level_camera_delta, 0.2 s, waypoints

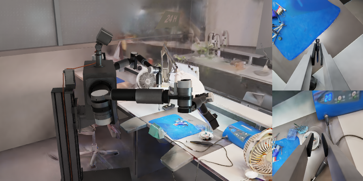R 470 755 1419, 46 79 40, 35 25 -90, 16. L 175 796 1781, 2 95 -32, -97 9 21, 7. Base. Camera 861, 0 34 94, 100 0 0

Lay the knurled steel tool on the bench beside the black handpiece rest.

R500500500500500500501 L478521564510513502493 B500500500
